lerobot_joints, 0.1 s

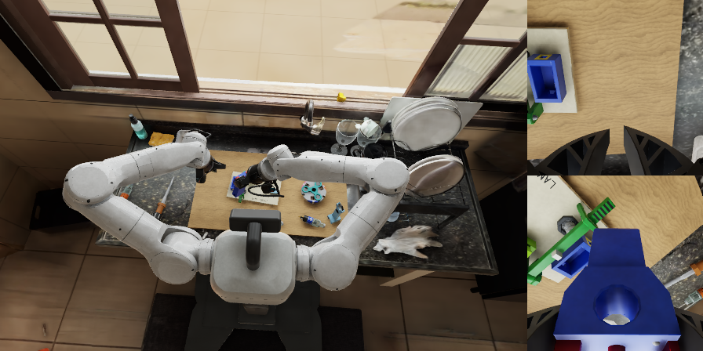R joints 21 -53 -22 -119 -37 -31 25, 347 76 184, 13 57 -81, -69 64 34, 64. L joints 123 40 -120 -122 17 -32 -44, 395 207 160, 28 -5 -96, 11 99 -2, 20. Camera -178 -25 1209, 47 2 -88, 6 -100 1
{"right_j1.pos": 21.2, "right_j2.pos": -52.6, "right_j3.pos": -22.2, "right_j4.pos": -118.8, "right_j5.pos": -36.8, "right_j6.pos": -31.0, "right_j7.pos": 25.1, "right_grip.pos": 71, "left_j1.pos": 123.3, "left_j2.pos": 39.9, "left_j3.pos": -119.8, "left_j4.pos": -122.2, "left_j5.pos": 17.4, "left_j6.pos": -31.5, "left_j7.pos": -44.5, "left_grip.pos": 23}

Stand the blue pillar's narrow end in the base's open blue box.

{"right_j1.pos": 20.5, "right_j2.pos": -55.3, "right_j3.pos": -21.8, "right_j4.pos": -114.6, "right_j5.pos": -46.5, "right_j6.pos": -36.4, "right_j7.pos": 18.7, "right_grip.pos": 25, "left_j1.pos": 123.3, "left_j2.pos": 39.9, "left_j3.pos": -119.8, "left_j4.pos": -122.2, "left_j5.pos": 17.4, "left_j6.pos": -31.5, "left_j7.pos": -44.5, "left_grip.pos": 22}
